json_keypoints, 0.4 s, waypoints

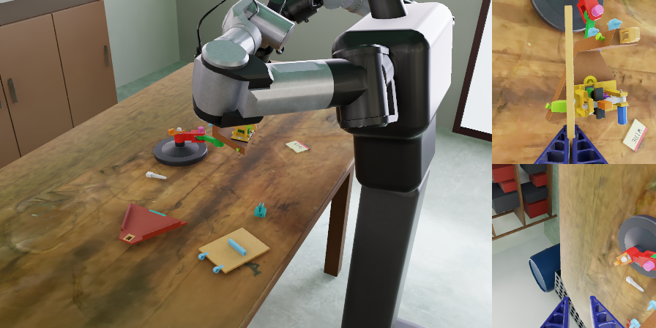R 474 -194 310, 75 37 -54, -56 -8 -83, 17. L 354 83 251, 46 -30 -83, 10 -92 39, 5. Camera -241 1130 788, 40 -76 -51, -88 -47 0
{"right": {"points": [383.6, -238.6, 375.4, 484.1, -192.3, 325.5, 463.3, -195.2, 294.7]}, "left": {"points": [297.8, 118.8, 351.5, 354.8, 71.5, 256.2, 352.3, 94.4, 246.6]}}

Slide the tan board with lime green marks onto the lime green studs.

{"right": {"points": [383.5, -238.6, 375.4, 484.0, -192.3, 325.5, 463.5, -195.3, 295.0]}, "left": {"points": [304.7, 104.3, 331.9, 364.3, 68.6, 233.5, 366.6, 88.1, 229.8]}}
